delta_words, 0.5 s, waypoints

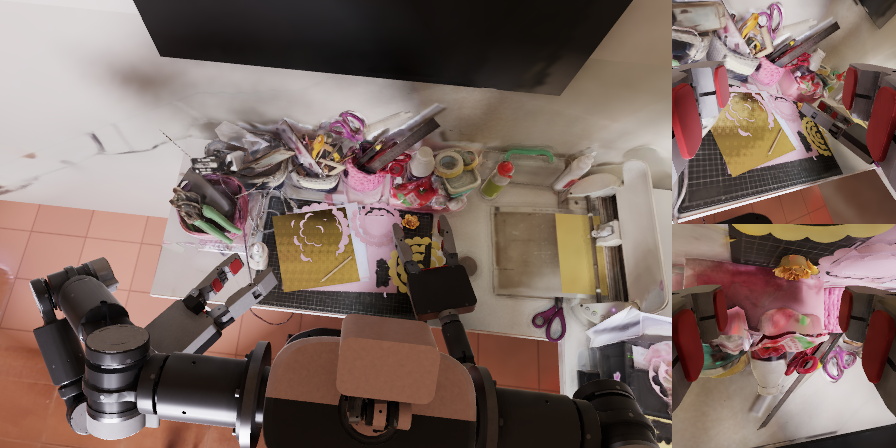R 236 1245 434, -16 31 94, -99 1 -17, 106. L -167 1066 271, 64 24 73, 71 -55 -44, 106. Camera 1296, 1 94 33, 100 -1 0

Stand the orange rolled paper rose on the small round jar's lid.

R left 14 down 22 away 22 ccw 1 close 39 L left 1 up 1 away 1 tipaway 0
